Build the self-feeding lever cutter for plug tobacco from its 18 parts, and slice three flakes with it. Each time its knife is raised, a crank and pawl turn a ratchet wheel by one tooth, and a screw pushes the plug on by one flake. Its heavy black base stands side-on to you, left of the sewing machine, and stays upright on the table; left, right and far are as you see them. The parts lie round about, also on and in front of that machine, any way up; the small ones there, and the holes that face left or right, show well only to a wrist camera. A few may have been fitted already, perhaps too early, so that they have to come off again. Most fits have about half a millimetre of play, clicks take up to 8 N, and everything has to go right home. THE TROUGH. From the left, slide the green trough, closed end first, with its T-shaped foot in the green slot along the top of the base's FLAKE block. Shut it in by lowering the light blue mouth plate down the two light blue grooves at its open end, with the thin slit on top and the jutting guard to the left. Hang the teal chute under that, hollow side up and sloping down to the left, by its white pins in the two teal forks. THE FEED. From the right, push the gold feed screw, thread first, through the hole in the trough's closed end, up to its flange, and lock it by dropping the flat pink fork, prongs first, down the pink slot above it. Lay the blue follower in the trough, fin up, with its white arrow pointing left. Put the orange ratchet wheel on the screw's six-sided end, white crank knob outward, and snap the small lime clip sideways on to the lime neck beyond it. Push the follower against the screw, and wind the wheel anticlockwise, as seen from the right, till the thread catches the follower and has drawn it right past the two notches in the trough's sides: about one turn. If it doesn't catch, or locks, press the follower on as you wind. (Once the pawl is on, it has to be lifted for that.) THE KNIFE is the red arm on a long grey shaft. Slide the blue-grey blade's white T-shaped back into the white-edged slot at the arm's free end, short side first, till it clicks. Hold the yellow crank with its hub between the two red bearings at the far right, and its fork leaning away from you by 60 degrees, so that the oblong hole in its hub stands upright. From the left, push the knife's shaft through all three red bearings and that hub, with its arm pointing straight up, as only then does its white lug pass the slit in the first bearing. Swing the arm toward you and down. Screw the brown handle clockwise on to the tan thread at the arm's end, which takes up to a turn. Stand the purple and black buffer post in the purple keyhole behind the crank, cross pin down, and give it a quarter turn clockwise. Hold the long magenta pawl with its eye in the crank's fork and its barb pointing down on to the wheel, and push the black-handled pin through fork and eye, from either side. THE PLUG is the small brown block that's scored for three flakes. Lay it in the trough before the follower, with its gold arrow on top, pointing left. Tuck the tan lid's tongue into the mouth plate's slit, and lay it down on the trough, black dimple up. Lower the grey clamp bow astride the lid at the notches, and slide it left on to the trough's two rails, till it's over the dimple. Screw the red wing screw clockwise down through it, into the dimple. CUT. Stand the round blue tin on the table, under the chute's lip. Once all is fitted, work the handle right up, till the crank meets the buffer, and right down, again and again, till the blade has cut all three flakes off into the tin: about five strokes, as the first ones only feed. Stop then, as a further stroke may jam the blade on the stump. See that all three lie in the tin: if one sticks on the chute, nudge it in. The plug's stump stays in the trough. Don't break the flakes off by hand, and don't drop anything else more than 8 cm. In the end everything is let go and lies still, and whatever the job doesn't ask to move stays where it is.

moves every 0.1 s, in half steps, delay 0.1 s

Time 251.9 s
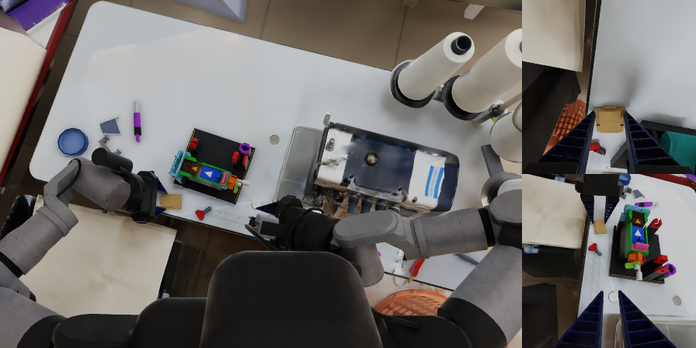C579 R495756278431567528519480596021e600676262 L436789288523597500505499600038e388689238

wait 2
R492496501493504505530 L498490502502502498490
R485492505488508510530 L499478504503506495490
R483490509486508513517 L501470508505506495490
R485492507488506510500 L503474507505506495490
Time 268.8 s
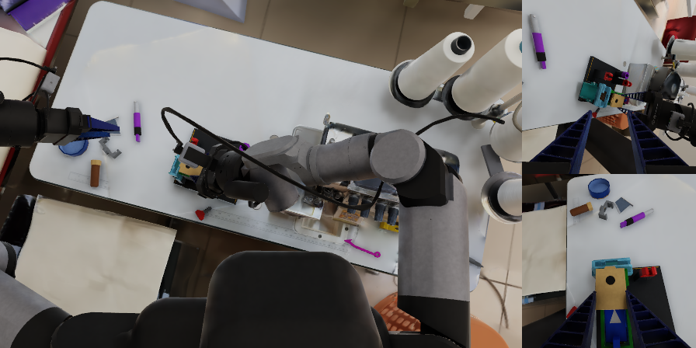C579 R459759304436574520534504594039e553662285 L420734319574566517566425506048e387673251

R502504502505496495490
R502506500505494493490
R502506502505496493490
R502504502e504510499
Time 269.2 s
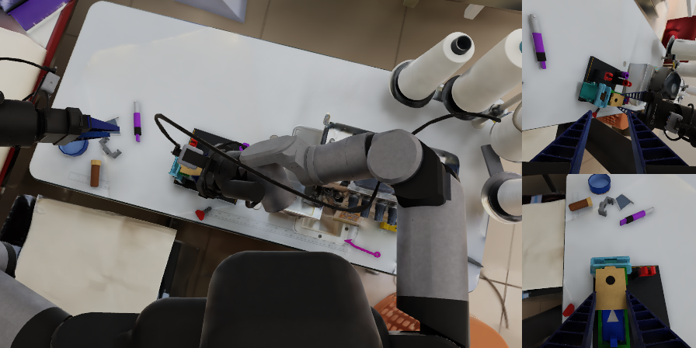C579 R459760304438576521532500595039e553663285 L420734319574566517566425506048e387673251

Re508512499
hold
hold
hold
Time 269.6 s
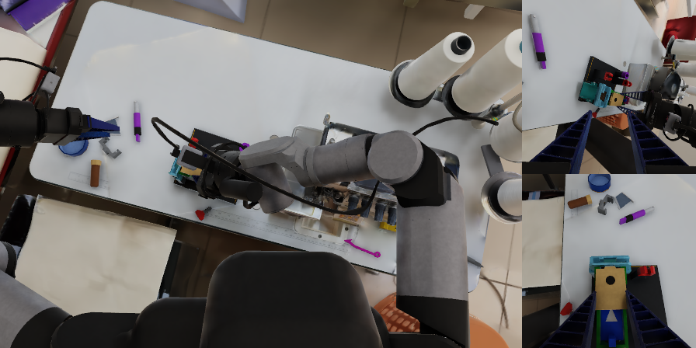C579 R459760304438576521532500595039e553663285 L420734319574566517566425506048e387673251

R500502500
R500504500
R500506500
R498508500502500502490e513526495
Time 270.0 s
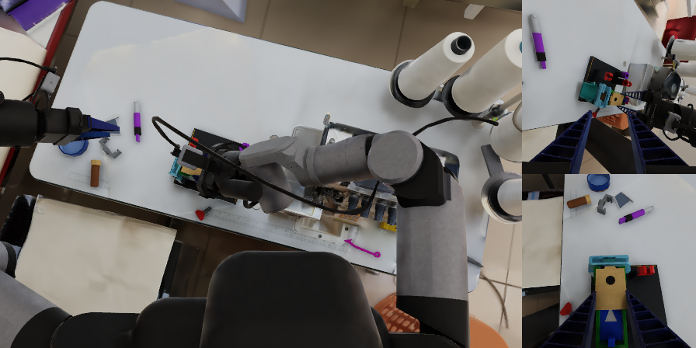C579 R460761305439576521532500595039e553664285 L420734319574566517566425506048e387673251

R498506500e515528493
R500506500
R496502503
R496504501
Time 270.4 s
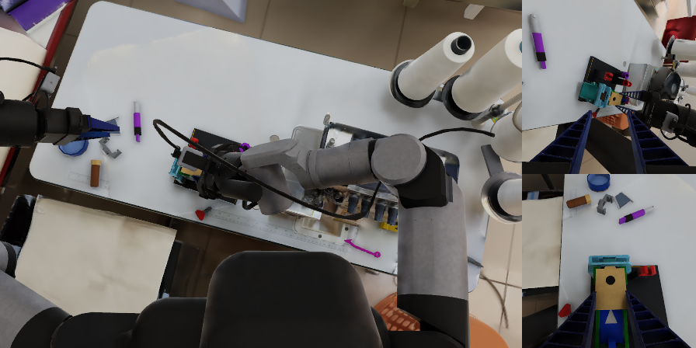C579 R459762305438575522532499595039e554667284 L420734319574566517566425506048e387673251

R496504499
R496502499
R494500501e503514495
R492500501e503516495
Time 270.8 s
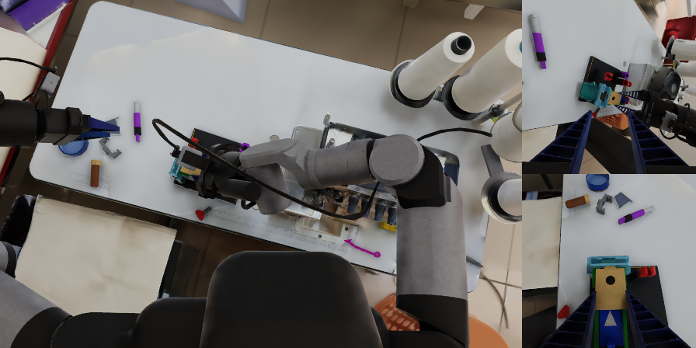C579 R459762305438576522531498595039e554668284 L420734319574566517566425506048e387673251

R494500501
hold
hold
hold
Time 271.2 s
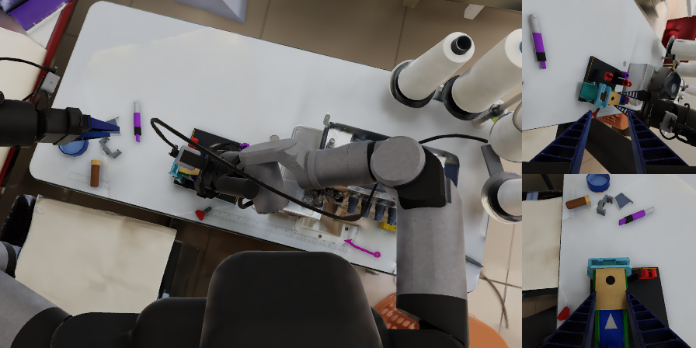C579 R458762305438575522532499595039e555671283 L420734319574566517566425506048e387673251

hold
R500502500501500506490
R500504500504500511490
R500504498502500510490
R500504498502500510490
R500504500503500514490
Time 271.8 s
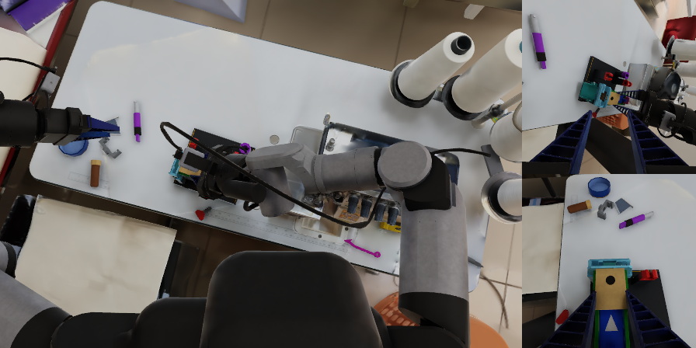C579 R458763305434571523532498595039e558675282 L420734319574566517566425506048e387673251

R500504500502500512490
hold
hold
hold
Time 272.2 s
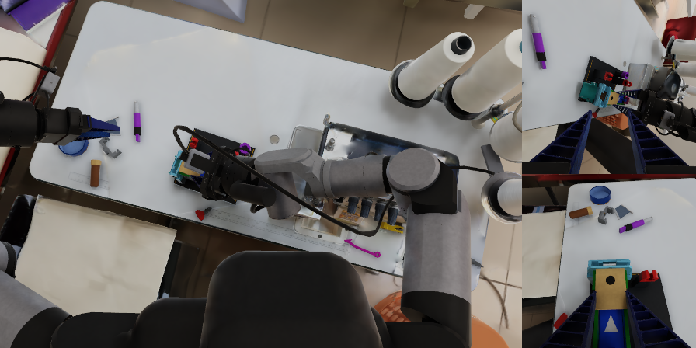C579 R458763305430567524532499595039e562679280 L420734319574566517566425506048e387673251

hold
R500500500500500500514 L494510501492488499523
R500500500500500500513 L490522502483478497523
R500500500500500500511 L489522498486482499514
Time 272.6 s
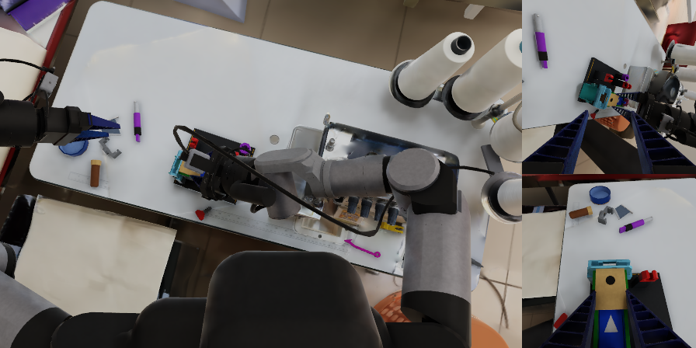C579 R458763305430567524532499595049e562679280 L419736320573566519564425516069e386673250

R507492497 L490522500486480499500
R515484493 L488524500483476497500
R513486495 L491522498486482499500
R513484494 L490522500486480499500
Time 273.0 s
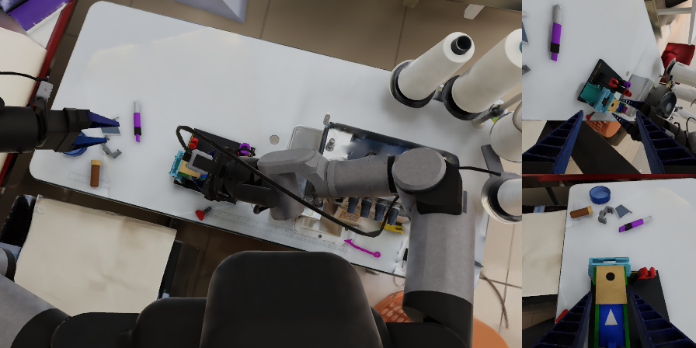C579 R460762304430567524532499595050e565678280 L417740320570568522560427532071e386674249

R517480495 L490526500483476497500
R514484497 L489524498487480498500
R504492499 L489522498487480498500
L487524498483476497500
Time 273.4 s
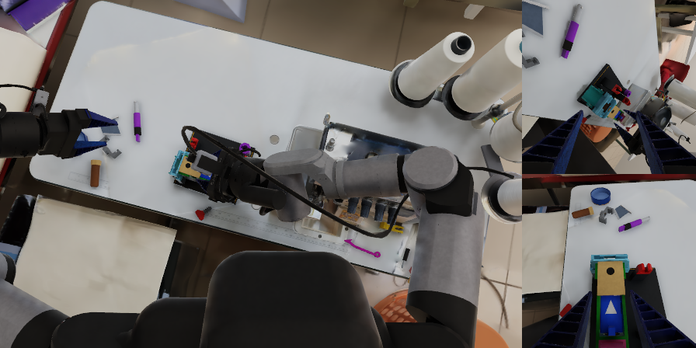C579 R462759303429567524531499595050e567676280 L415744321567569526552430549071e386675247

L491522498485482497500
L492522499485482497500
L488524500483476497500
L490520500487480498500
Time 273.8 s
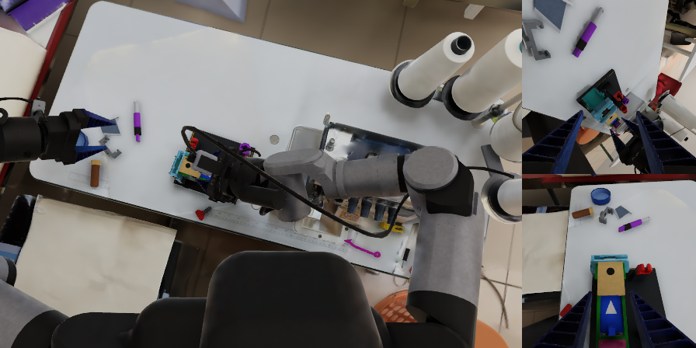C579 R462759304429567524531499595050e567676280 L412749321564571529542436564071e385676246

L491522496486480499500
L490524500483476497500
L489522498487482498500
L489524498487480498500
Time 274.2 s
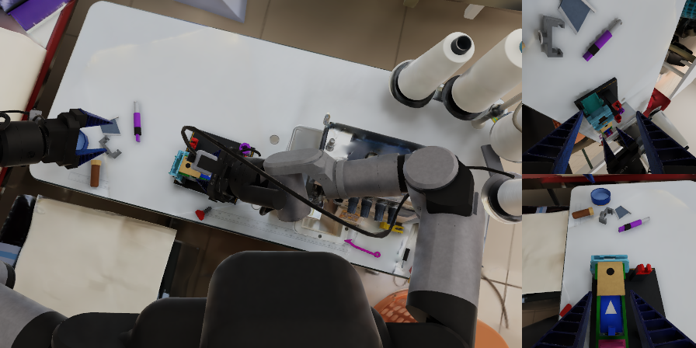C579 R462759304430567524531499595050e567676280 L410753321561573531531442575071e385677245

L487526498483474497500
L491522496487480496500
L491522498487482498500
L489526498483476497500
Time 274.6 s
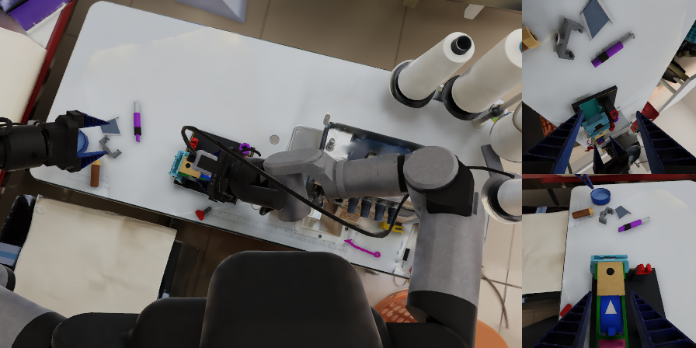C579 R462759304430567524531499595050e567676280 L408757322557575533517450585071e385678244

L491522498487480498500
L491522496487480498500
L489526496483476497500
L491522496487482496500
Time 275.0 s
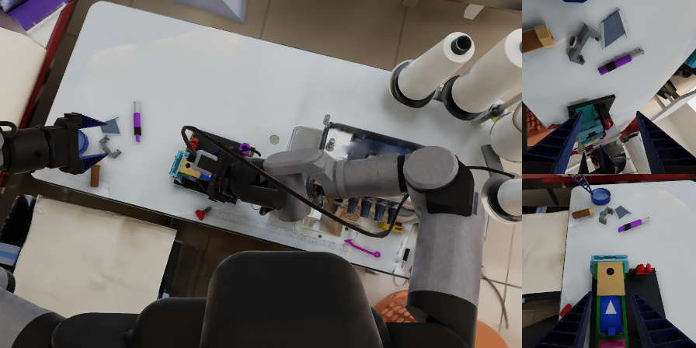C579 R462759304430567524531499595050e567676280 L405762321553578534501460591071e385678243

L491522498487480498500
L488524500483474497500
L491520496487482498500
L489522498489480498500e503512493
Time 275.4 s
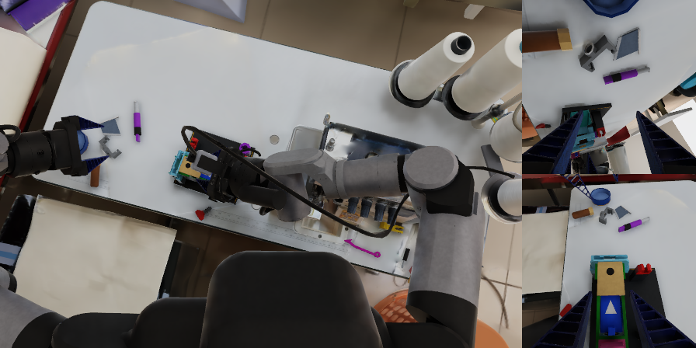C579 R462759304430567524531499595050e567676280 L403766321549580534487468594071e385679243

L489526498486474499500
L493522495487480498500
L493518495489482498500
L489522498487478498500
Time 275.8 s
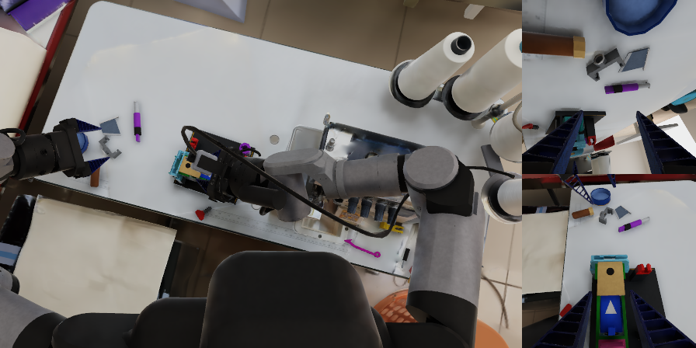C579 R462759304430567524531499595050e567676280 L401770321545583534471477593071e386680243

L491522496487480498500
L493520497489482498500
L491518498489482498500
L493516497491482498500
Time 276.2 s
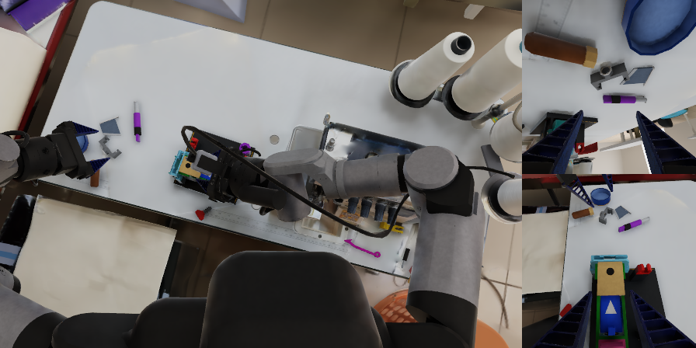C579 R462759304430567524531499595050e567676280 L399774320541585533457486589071e386681243

L494514499492484499500
L495514495492488499500
L495512497494488499500
L496512499494488499500
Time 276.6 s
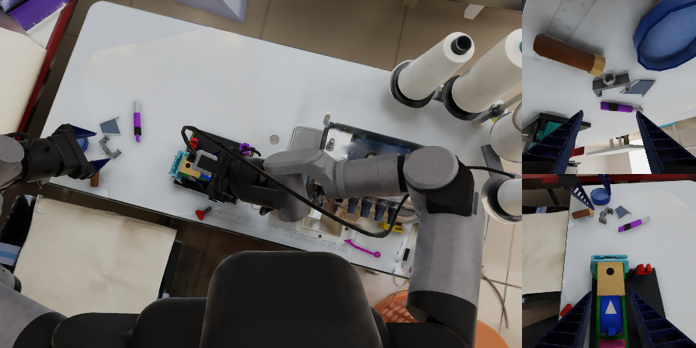C579 R462759304430567524531499595050e567676280 L398776321538586533447491584071e386681243

L497512496494490499500
L496510499496492499500
L496510499496492499500
L498508498496492499500
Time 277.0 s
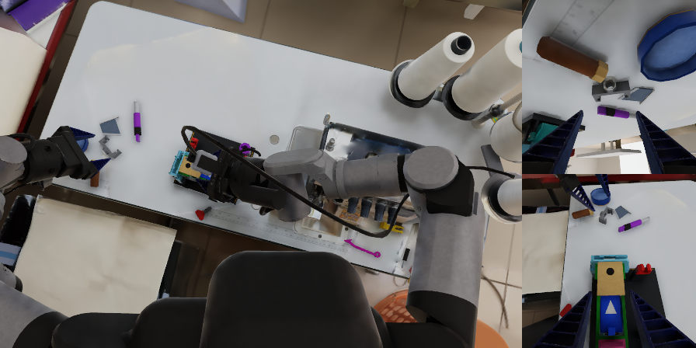C579 R462759304430567524531499595050e567676280 L397778320537587533442494581071e387682244

L498506498496494501500
L498506498496494501500
L500506498498494500500
L498506498498494500500
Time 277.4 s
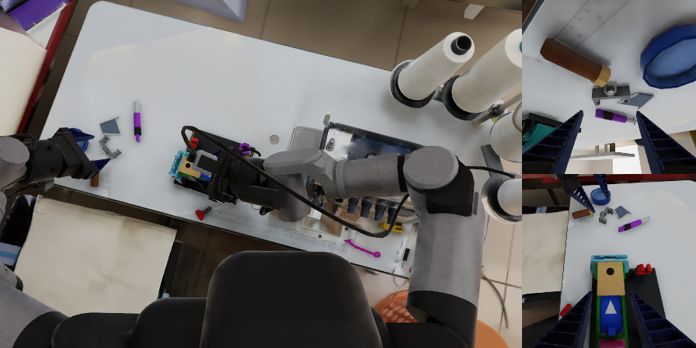C579 R462759304430567524531499595050e567676280 L397779320535588533438496578071e387682244

L497508494496494499500
L497508496496494499500
L500508498496494499500
L500508498496494499500
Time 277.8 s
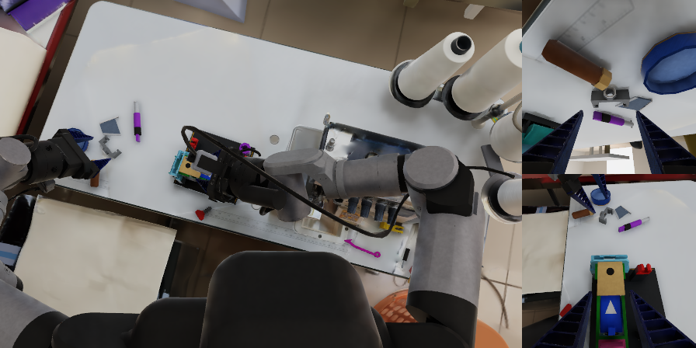C579 R462759304430567524531499595050e567676280 L396780320534588532434498575071e387682244

L497506496498494500500
L498506498498494500500
L497508494496494499500
L497506496
